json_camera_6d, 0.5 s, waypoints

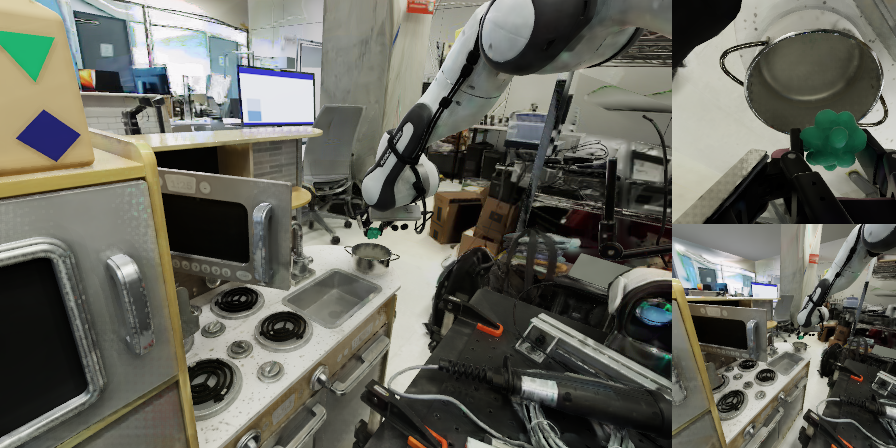R 113 25 997, -10 69 71, -98 4 -18, 39. Camera 511, 5 -93 -36
{"arm": {"position": [0.113, 0.025, 0.997], "rotation": [0.156, 0.721, -0.675, -0.982, 0.042, -0.183], "gripper": 0.039}}

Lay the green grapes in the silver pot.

{"arm": {"position": [0.118, 0.039, 1.010], "rotation": [0.151, 0.699, -0.699, -0.981, 0.019, -0.192], "gripper": 0.000}}
